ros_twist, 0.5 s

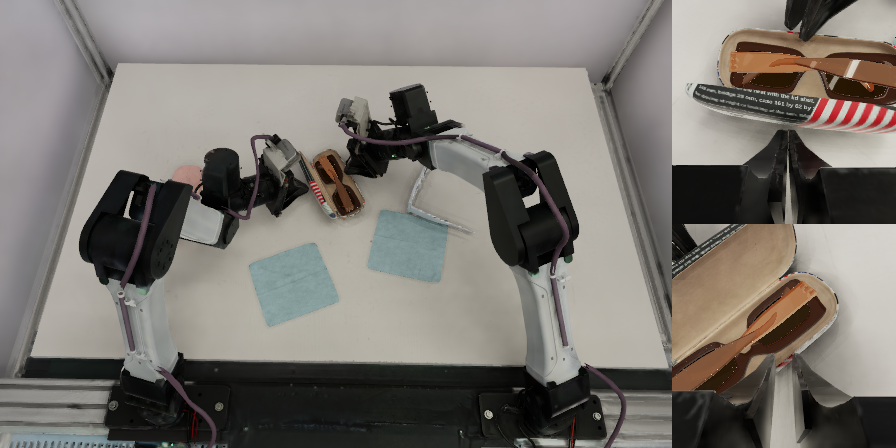R 461 16 49, 19 82 -53, 97 -23 0, 13. L 415 103 40, 54 -79 -30, -83 -56 -1, 0. Camera -176 17 938, 49 2 -87, 3 -100 -1

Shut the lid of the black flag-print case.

right_twist: {linear: {x: 0.021, y: -0.057, z: 0.034}, angular: {x: -0.10, y: 0.03, z: -0.01}}
right_gripper: {position: 0.012}
left_twist: {linear: {x: 0.007, y: -0.015, z: 0.019}, angular: {x: 0.00, y: 0.00, z: 0.00}}
left_gripper: {position: 0.000}
